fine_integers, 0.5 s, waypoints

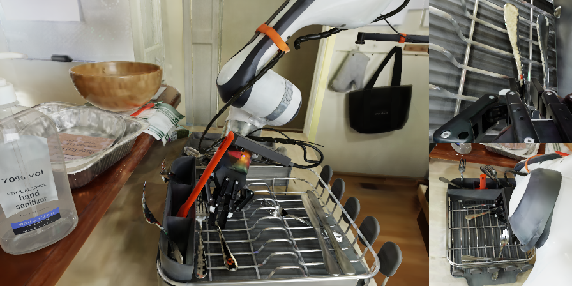R 569 183 63, -2 68 -73, 74 50 46, 22. Camera 405 600 472, 35 -82 -45, -92 -40 3
56861,18348,6293,-10637,-24423,-9586,2185

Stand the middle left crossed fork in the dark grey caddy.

56978,18446,5945,-10714,-24577,-9412,0
